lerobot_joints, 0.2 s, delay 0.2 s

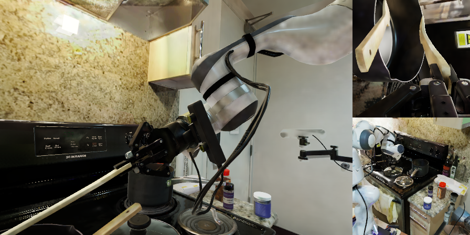R joints 24 -2 -12 -128 90 135 -15, 591 261 270, 40 82 -41, 35 28 89, 8. Camera 343 525 360, 46 -89 3, -89 -46 5
{"j1.pos": 24.4, "j2.pos": -2.0, "j3.pos": -12.2, "j4.pos": -128.4, "j5.pos": 90.3, "j6.pos": 134.6, "j7.pos": -15.4, "grip.pos": 9}

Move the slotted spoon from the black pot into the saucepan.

{"j1.pos": 24.0, "j2.pos": -8.0, "j3.pos": -12.4, "j4.pos": -129.3, "j5.pos": 83.3, "j6.pos": 134.8, "j7.pos": -7.9, "grip.pos": 0}
